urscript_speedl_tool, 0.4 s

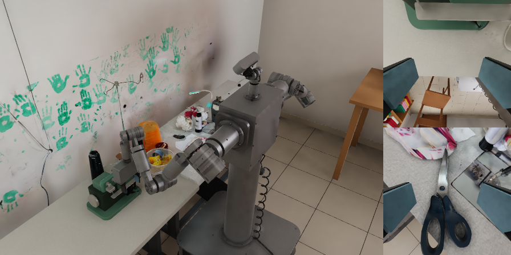R 246 1249 1773, -62 78 -1, -14 -10 98, 82. L -292 1142 1180, 1 100 -3, 57 2 82, 82. Camera 1314, 0 56 83, 100 0 0

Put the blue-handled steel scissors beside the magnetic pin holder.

speedl(in_tool([-0.010, -0.009, 0.017, 0.12, -0.08, -0.05]), a=5) # right
rq_move(0) # right
speedl(in_tool([0.000, 0.000, 0.000, 0.00, 0.00, 0.00]), a=5) # left
rq_move(0) # left
